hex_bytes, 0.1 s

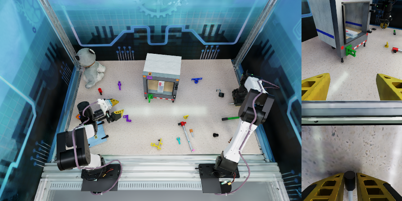R 526 970 556, 11 99 0, 0 0 -100, 12. L -181 835 459, 84 14 52, 53 -1 -85, 58. Camera 984, -1 86 51, 100 1 0

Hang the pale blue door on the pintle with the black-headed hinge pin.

8047FD7D5800800800FFF80080080080080080060F
